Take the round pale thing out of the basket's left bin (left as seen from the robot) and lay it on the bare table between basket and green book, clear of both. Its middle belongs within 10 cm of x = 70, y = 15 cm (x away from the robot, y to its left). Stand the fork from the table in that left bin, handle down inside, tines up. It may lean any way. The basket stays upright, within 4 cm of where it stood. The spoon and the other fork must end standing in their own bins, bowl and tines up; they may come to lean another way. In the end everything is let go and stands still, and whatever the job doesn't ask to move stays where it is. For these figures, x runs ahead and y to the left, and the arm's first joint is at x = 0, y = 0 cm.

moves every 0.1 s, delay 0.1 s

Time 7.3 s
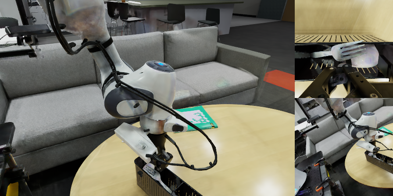C528 R502626363496600503432494573050e435472334

R499506500
R499503501
R497501502
R494501504
R492501505
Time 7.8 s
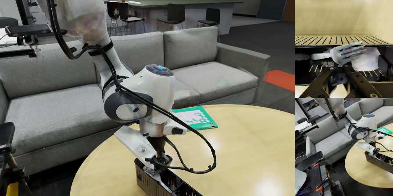C528 R502627363496600504432494573050e436474334

R491501505
R489501505
R489501503
R489501502
R490501501
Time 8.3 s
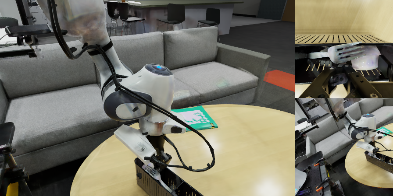C528 R502627365496600505432494573050e436474334

R490500500
R492499498
R494498496
R496499495499501500506
R497499494499501501506
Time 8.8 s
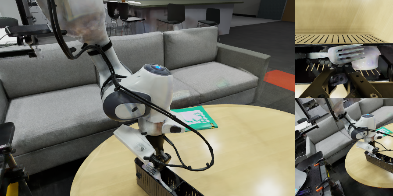C528 R501628365496600505432494573054e435474335

R497500495499501501512
R499499496499501500506
R501498496499501500505
R501498497
R501498497
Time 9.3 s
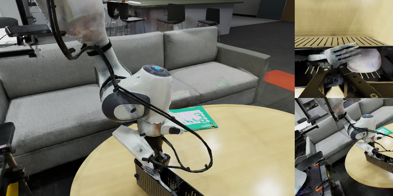C528 R501628365496600505432494573063e435474334

R501498497
R501498497
R501498497
R501498498
R501498498
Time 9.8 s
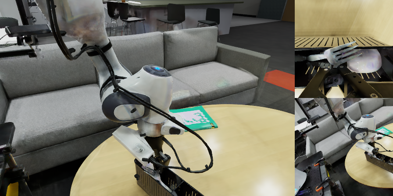C528 R501628364496600504432494573063e435474335

R500498499
hold
R500498501
R500498501
R500498501
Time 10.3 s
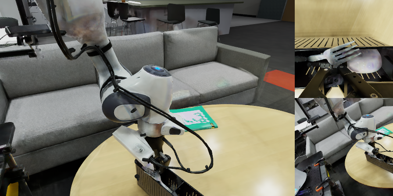C528 R501628364496600504432495574063e435474335

hold
hold
hold
hold
hold
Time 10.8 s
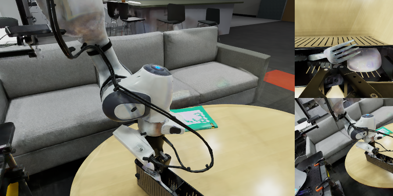C528 R501627364496600504432495574063e435473335

hold
R499503499
R498506499
R498506499
R498509498
R497511498
R498513497
R498515497
R498514497
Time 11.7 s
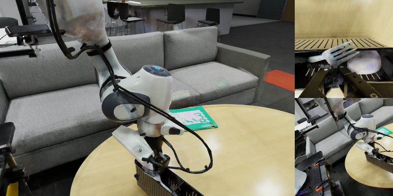C528 R500628363495600503433494574063e435473335

R499513498
R501511499
R502510499
R502509500
R502509500
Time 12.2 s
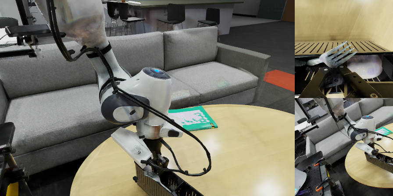C528 R499630363495600503433494574063e436474335

R503508500
R502506500
R502504501
R501504500
R501502500501499500486
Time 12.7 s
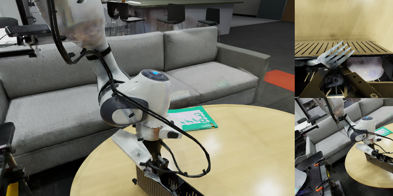C528 R500631363496600503433495574063e436475335

R501501500501499500486
R501501500501499500486
hold
R501500500
R501499500
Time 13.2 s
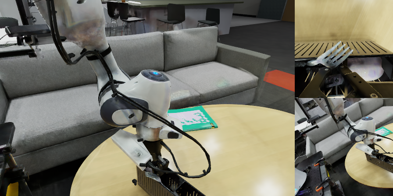C528 R500631363496600504433495574061e436475335

R501497501
R502495501
R503493501
R503491501
R503487501
R503484501
R502479501
R501475501
R500469500
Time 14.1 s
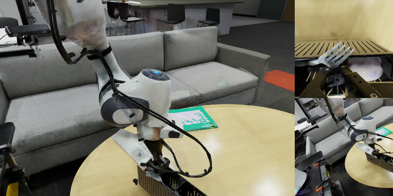C528 R501629363497600504433495574059e436474334

R498465500
R496459499
R494456498499498502494
R492452496499498502500
R490450495499498502500
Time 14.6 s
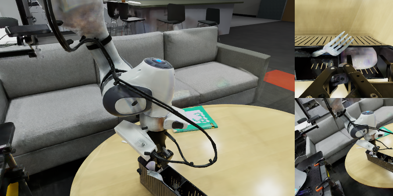C528 R504621364498600505433495574048e434470333

R500500500500500500500
R500500500
R499508500
R501503501
R503497502
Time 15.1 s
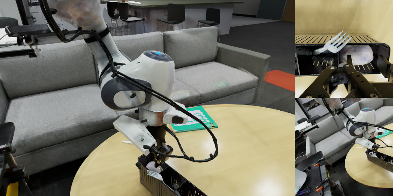C528 R503620364498600505433495574048e433467333

R504494503
R504494503
R504494503
R503495502
R501496502
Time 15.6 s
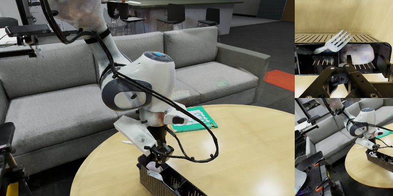C528 R504619364499600506433495574048e433467333

R499497501
R497498500
R497498500
R498498499
R498497500
